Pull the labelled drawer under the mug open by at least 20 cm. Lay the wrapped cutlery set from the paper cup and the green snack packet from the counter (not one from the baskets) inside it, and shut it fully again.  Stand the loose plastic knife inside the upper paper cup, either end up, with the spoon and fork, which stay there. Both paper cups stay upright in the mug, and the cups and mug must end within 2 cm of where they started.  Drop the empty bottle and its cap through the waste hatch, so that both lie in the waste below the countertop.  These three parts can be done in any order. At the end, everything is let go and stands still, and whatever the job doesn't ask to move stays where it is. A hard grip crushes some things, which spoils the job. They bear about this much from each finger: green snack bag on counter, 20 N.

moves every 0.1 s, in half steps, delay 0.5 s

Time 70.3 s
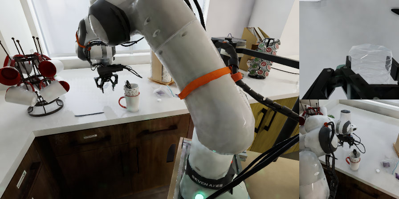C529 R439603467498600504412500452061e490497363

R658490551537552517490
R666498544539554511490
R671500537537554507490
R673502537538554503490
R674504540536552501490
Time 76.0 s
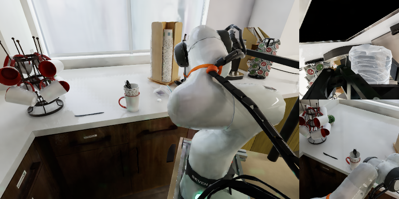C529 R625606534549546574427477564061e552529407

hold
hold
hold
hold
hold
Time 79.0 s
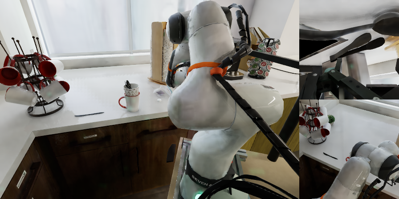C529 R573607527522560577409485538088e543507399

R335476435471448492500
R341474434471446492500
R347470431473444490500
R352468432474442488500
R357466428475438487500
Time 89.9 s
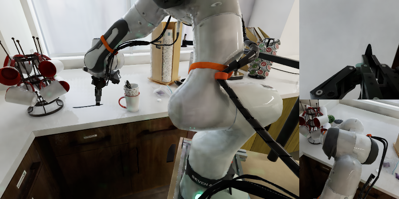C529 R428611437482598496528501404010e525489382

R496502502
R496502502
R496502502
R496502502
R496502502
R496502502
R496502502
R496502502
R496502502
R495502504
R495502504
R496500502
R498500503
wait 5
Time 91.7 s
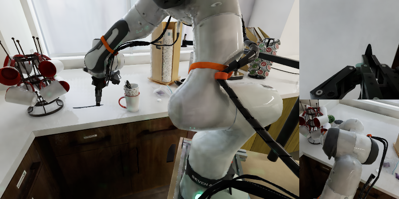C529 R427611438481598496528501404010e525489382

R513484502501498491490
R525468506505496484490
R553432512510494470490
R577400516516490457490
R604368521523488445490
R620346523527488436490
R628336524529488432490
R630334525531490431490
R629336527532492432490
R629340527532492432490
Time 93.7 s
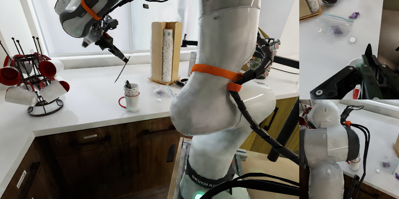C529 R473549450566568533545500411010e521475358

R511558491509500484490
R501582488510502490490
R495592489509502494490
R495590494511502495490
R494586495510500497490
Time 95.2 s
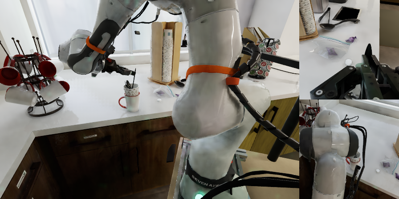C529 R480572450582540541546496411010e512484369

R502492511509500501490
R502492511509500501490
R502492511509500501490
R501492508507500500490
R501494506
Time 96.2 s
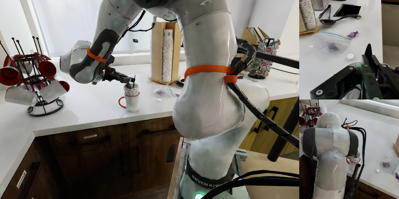C529 R479578450582539542546499411010e509487371

R501498498500500500525
R501498498500500500525
R501498498500500500516
R501498498500500500507
hold
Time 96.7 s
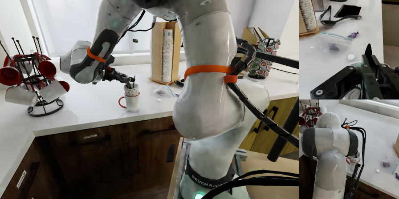C529 R479578450582539542546500411011e509487371

hold
hold
hold
hold
hold
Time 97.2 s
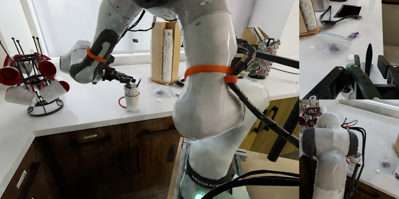C529 R479578450582539542546500411036e509487371

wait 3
R496482495
R489464492
R485436487496506505500
R486414482494512508500
R499414484488524516500
R513420489484534525500
R543452502480550538500
R571480514479562549500
R592508527482572559500
R597526536487576565500
R594540541497584569500
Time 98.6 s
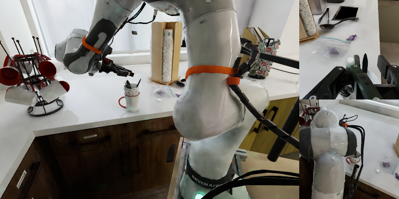C529 R478567448582543538541503409036e511483367

R589546540506588571500
R582556544517596569500
R578564546525600568500
R565572543533600561500
R556578538536598553500
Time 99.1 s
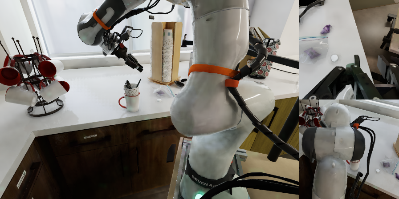C529 R495565452568573497495501400036e523479368

R540580529538592543500
R527582524539586535500
R516580519537578527500
R512578514535570520500
R509576511528558516500
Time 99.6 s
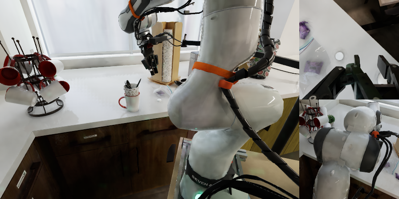C529 R510575462527595482442501419036e534477368

R507574507523550512500
R506578509519540509500
R503586510515534506500
R499578509509522504500
R497572508503512502500
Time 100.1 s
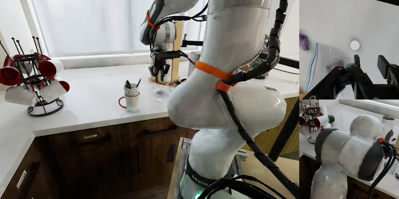C529 R516590471501600501409501458036e540474365

R495550506
R497530508
R497518508
R495512506
R496512505
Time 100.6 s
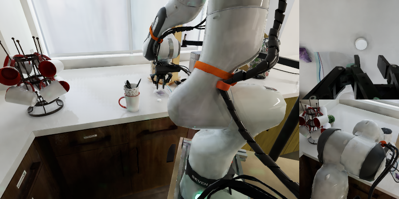C529 R518604472497599514402500481036e540475366

R496512505
R496512505
R496510505
R497506508
R497502508
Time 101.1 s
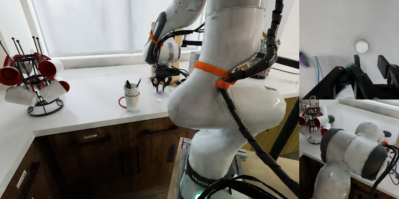C529 R518606472497599514402499482036e540476369

R498500506
hold
hold
hold
hold
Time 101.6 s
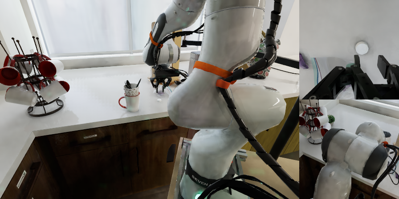C529 R517608473497599513402500481036e540477370

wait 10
R501518498500500500518
R500538500500500500518
R500558503500500500516
R501568506502500501506
R500562510
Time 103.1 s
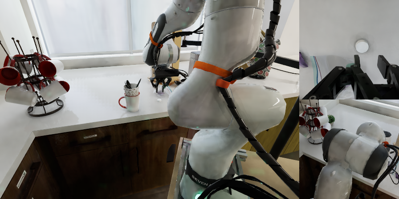C529 R517608474497599513402500481036e540478371

R501554513
R502544514
R503534517
R503524517
R501520518
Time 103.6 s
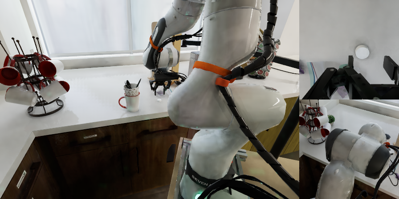C529 R517614473497599512402500481054e540479373

R501520518
R501522518
R503524517
R504526518
R504520518
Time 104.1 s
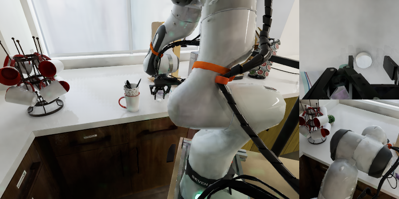C529 R517621472497599512402499481054e540483378

R503514517
R503510517
R503506517
R504506515
R504506515
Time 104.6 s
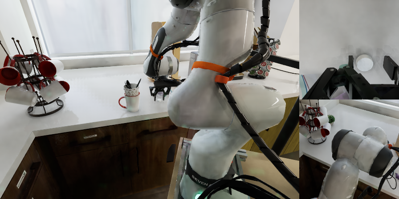C529 R517624473497599512402499481054e540484380

R502506511
R501506508
R499504504
hold
hold
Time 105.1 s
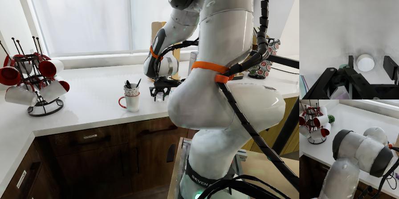C529 R517625474497599513402499481054e540485380

hold
hold
hold
hold
hold
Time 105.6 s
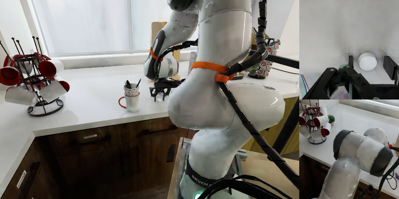C529 R517626475497599514402500481054e540485381

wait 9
R500498497500500500460
R500498497500500500460
R500498497500500500460
R500498497500500500460
R500498497500500500468
R501500496500500500472
R502480494500500500472
R501458491500500500472
R508432489503502500490
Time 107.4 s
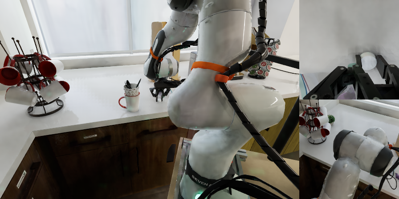C529 R517626475497599514402500481029e540485381

R515414483
R517420480502502501490
R520434480502504501490
R512462479
R507484480
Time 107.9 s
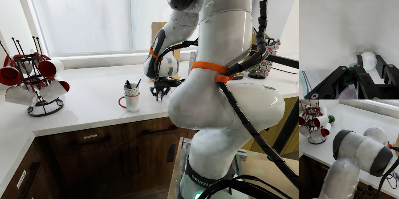C529 R517622476497599515402500481028e540484379

R501496481
R499502484495500504490
R499500487496500505490
R500498490
R500496493
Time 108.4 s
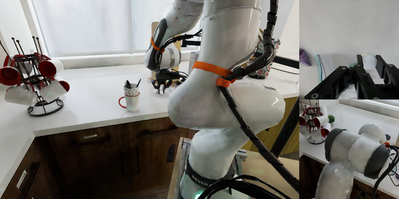C529 R520611476499598519402502483028e540479372

R501496496
hold
hold
hold
hold
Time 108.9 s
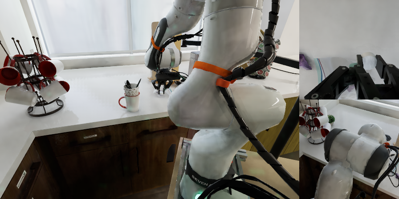C529 R520611474497598517401500484028e540478372

hold
R516488509504504501490
R531474518509508501490
R569476535522514501490
R598484549533518502490
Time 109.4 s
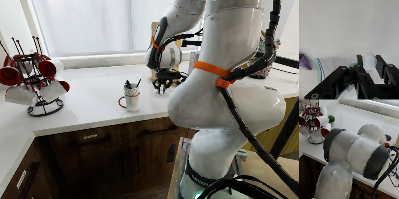C529 R520611474497598517402500483028e541478371

R630500562543524502490
R649514571546526501490
R657518580546526498490
R656520588546524498490
R650518596542522496490
R649516601542520496490
R649514611541520495490
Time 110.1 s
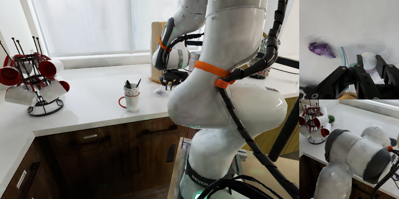C529 R535607481498594533400500493028e544477370

R652514618539520494490
R653516619537520493490
R654518622535520493490
R654518622535520493490
R654518624533520492490
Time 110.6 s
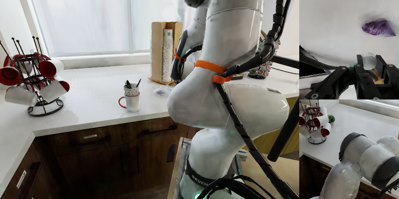C529 R568607495508581558401500513028e553484379

R646518619532518493490
R634518615530518492490
R612516601526514494490
R593514593524512495490
R564512576520508497490
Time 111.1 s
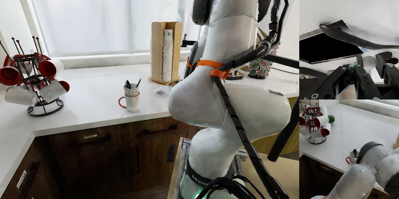C529 R598607511520569570404501526028e562497389

R544510562517506497490
R522510548514504498490
R509510536511502498490
R500510530510500500490
R497508525508500499490
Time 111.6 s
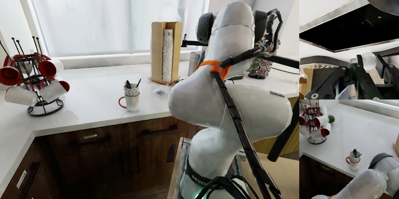C529 R620608524529560575407501536028e569511396

R496508522508500499490
R495508521507500500490
R494510518
R495508514
R497502508
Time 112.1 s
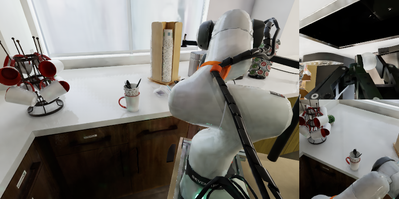C529 R624608527531557576407501537028e571516398

hold
hold
R501496498
R501498496
R499500494
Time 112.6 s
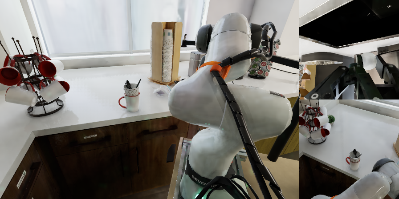C529 R623610529531555578407499537028e571519400

R499500494
R499500494
R499500494
R499500494
R499500494
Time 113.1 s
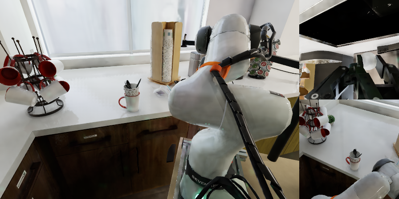C529 R623609530531554578407500537028e571520400

R499500494
R499500494
R499500494
R498500496
R498500496
R497498498
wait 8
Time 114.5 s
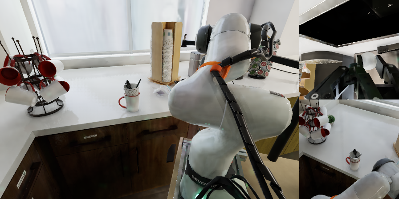C529 R623609529531555578407500537028e571519400

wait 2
R502500501501500498540
R502500501501500498540
R502500501501500498540
R502500501501500498540
R502500501501500498540
R502500501501500498534
R502500501501500498525
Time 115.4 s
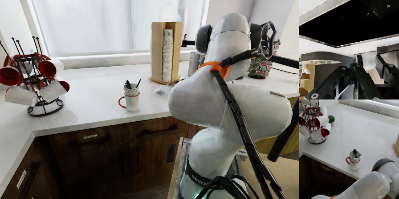C529 R623609529531555578407500537036e571519400

R502500501501500498515
R502500501501500498507
hold
hold
hold
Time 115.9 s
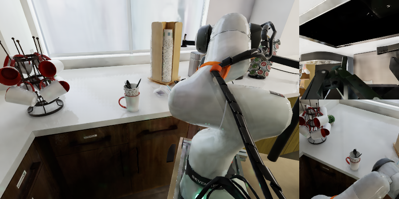C529 R623609529531555578407500537077e571519400

hold
hold
hold
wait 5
R494496481496500502500
R487494461493500503500
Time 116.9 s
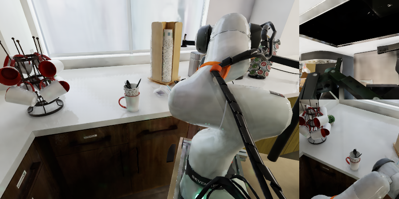C529 R623609529531555578407500537087e571519400

R475490435489500505500
R466484414485500507500
R466480414485500507500
R468478422485500507500
R473482441489500505500
R477488456490500503500
R483494468493498503500
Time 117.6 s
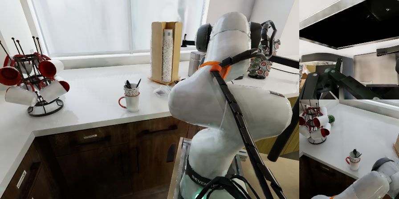C529 R622610525531556577407500537087e570516399

R488496476493498503500
R490496480
R490494483
R493492485
R493494490
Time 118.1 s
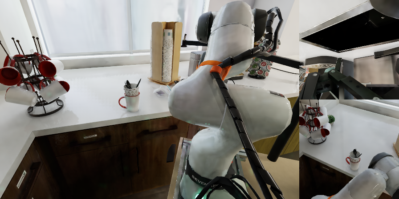C529 R619608518530560574407500537087e569508395

R495498494
hold
hold
R500504503
R502504504
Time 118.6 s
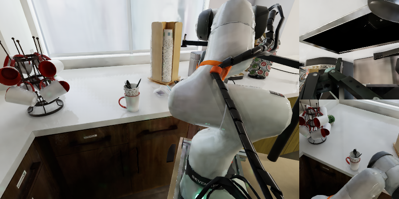C529 R618607516530561573407500537087e568506394

R502502504
R501502506
R501502506
R501502506
R501502506
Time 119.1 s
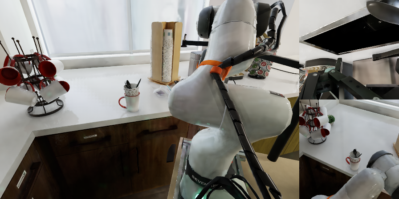C529 R617607515529562573407500536087e568505393

R502502504
R502502504
R502502504
R502502504
R502502504
R502500504
R502500504
R502500504
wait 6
